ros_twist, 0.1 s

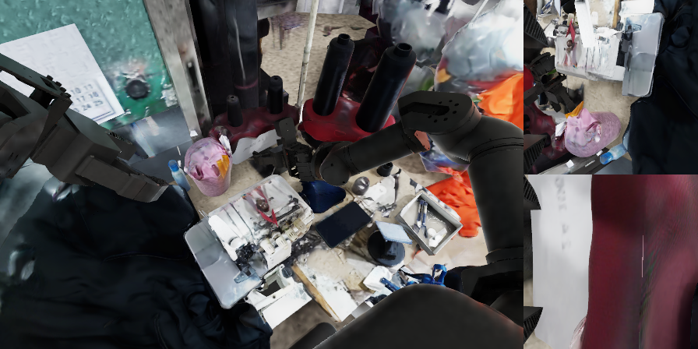R 643 -262 7, 84 6 -54, 3 -100 -6, 92. L 449 80 367, 9 -44 -90, 98 21 0, 88. Camera 165 53 699, 47 -30 -83, -53 -85 0

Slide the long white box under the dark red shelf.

right_twist: {linear: {x: -0.025, y: -0.003, z: 0.028}, angular: {x: -0.01, y: -0.03, z: 0.01}}
right_gripper: {position: 0.091}
left_twist: {linear: {x: 0.000, y: 0.000, z: 0.000}, angular: {x: 0.00, y: 0.00, z: 0.00}}
left_gripper: {position: 0.088}
